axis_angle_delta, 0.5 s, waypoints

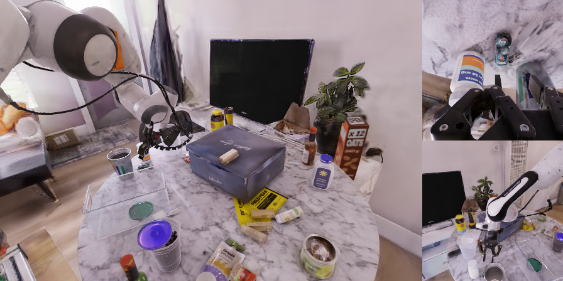R 563 357 88, -25 45 -85, -87 -49 0, 44. Camera 151 -423 575, 66 58 -47, 63 -77 -7

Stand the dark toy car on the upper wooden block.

position: 0.9 0.9 -3.1; rotation: -0.78 -0.29 0.55 1.9; gripper: 4.4
